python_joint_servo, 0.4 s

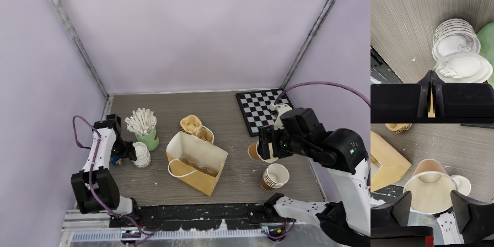R joints 34 65 106 -95 11 19, 154 -225 346, 59 18 -79, 23 -97 -5, 68. L joints 9 84 68 -75 0 -72, 232 306 123, -3 0 -100, 98 -17 -3, 2. Camera -138 49 940, 56 1 -83, -2 -100 -3
right.servo_j([0.592, 1.130, 1.849, -1.651, 0.188, 0.323])
right.gripper.move(0.068)
left.servo_j([0.150, 1.472, 1.193, -1.316, -0.004, -1.249])
left.gripper.move(0.002)

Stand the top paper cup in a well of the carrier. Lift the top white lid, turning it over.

right.servo_j([0.864, 1.236, 2.041, -1.618, 0.355, 0.406])
right.gripper.move(0.072)
left.gripper.move(0.001)
